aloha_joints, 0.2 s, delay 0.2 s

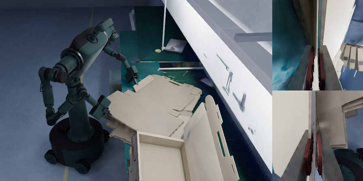R joints 122 -86 50 134 4 -94 -115, 265 -227 115, 42 40 -82, -27 -80 -53, 4. L joints -71 -73 103 -140 -35 30 -60, 273 304 53, 66 -57 -49, 49 -16 85, 4. Camera 910 -1477 1277, -28 78 -56, 94 34 0
[-1.231, -1.278, 1.792, -2.441, -0.607, 0.524, -1.049, 0.04, 2.134, -1.501, 0.880, 2.338, 0.068, -1.647, -2.012, 0.04]

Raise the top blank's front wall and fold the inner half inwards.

[-1.231, -1.278, 1.792, -2.442, -0.607, 0.525, -1.049, 0.00, 2.326, -1.616, 0.743, 2.305, -0.011, -1.953, -1.923, 0.00]
